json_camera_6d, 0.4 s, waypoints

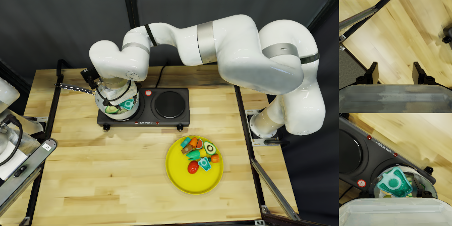R -169 -40 771, 0 40 92, -84 49 -22, 59. L -399 139 592, -1 40 92, 57 -75 33, 59. Camera 886, 1 -40 -91
{"right": {"position": [-0.169, -0.040, 0.771], "rotation": [0.541, 0.771, -0.336, -0.841, 0.494, -0.221], "gripper": 0.059}, "left": {"position": [-0.399, 0.139, 0.592], "rotation": [-0.823, -0.522, 0.224, 0.568, -0.753, 0.334], "gripper": 0.059}}

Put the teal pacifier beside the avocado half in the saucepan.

{"right": {"position": [-0.195, -0.038, 0.830], "rotation": [0.534, 0.775, -0.339, -0.845, 0.487, -0.219], "gripper": 0.018}, "left": {"position": [-0.399, 0.139, 0.592], "rotation": [-0.819, -0.525, 0.232, 0.574, -0.750, 0.329], "gripper": 0.060}}
